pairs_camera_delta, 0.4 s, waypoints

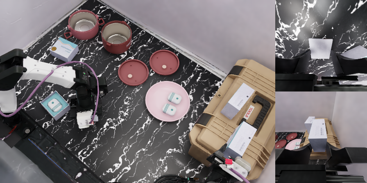R 292 186 848, 60 -72 35, 80 55 -24, 46. L -215 86 1200, 1 72 69, -99 10 -10, 77. Camera 1131, 3 -45 -89

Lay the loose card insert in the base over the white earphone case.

R: position x=-50 y=-25 z=+18 rotation rx=-1.1 ry=-11.1 rz=+1.1 grip=-6 | L: position x=-17 y=-33 z=-54 rotation rx=+0.3 ry=-3.3 rz=-6.4 grip=-5
